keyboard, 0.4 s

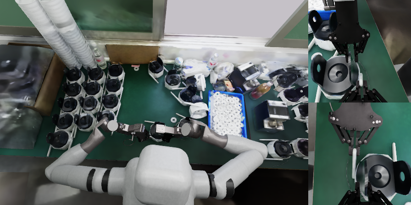R 69 1039 220, -53 85 6, 11 -1 99, 13. L -5 1030 211, 83 54 -15, -17 -1 -99, 4. Camera 1145, 2 92 40, 100 -2 0

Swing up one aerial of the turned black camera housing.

R> r1 x13 L> d29 r9 s6 k1 l4 x4
